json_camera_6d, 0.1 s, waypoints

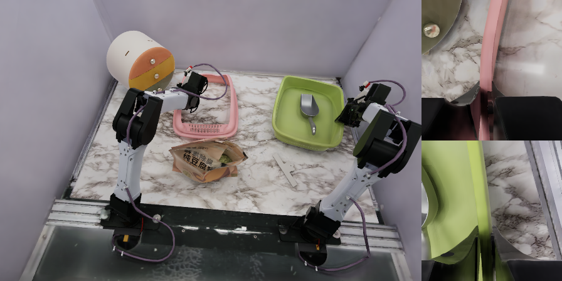R 546 -88 973, 10 -15 98, 91 41 -3, 13. L -145 -171 1027, -36 -30 88, 89 16 42, 9. Camera 827, 1 -54 -84
{"right": {"position": [0.546, -0.088, 0.973], "rotation": [0.402, -0.899, -0.177, 0.910, 0.414, -0.034], "gripper": 0.013}, "left": {"position": [-0.145, -0.171, 1.027], "rotation": [0.270, -0.939, -0.214, 0.893, 0.161, 0.421], "gripper": 0.009}}

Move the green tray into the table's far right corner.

{"right": {"position": [0.545, -0.104, 0.981], "rotation": [0.355, -0.896, -0.266, 0.931, 0.364, 0.018], "gripper": 0.000}, "left": {"position": [-0.148, -0.162, 1.044], "rotation": [0.244, -0.931, -0.272, 0.874, 0.090, 0.477], "gripper": 0.000}}
